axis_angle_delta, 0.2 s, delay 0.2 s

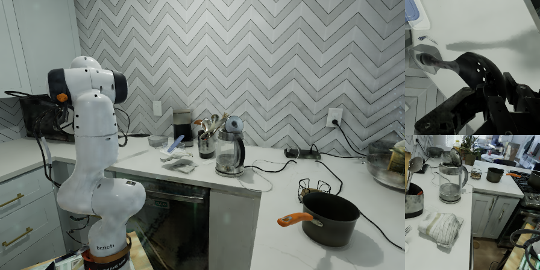R 109 652 187, 54 39 -74, -82 6 -57, 13. Camera -47 -659 549, 50 82 -28, 86 -52 0

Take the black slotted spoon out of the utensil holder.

position: -1.6 3.0 -5.4; rotation: -0.36 -0.66 0.66 7.7; gripper: 0.0
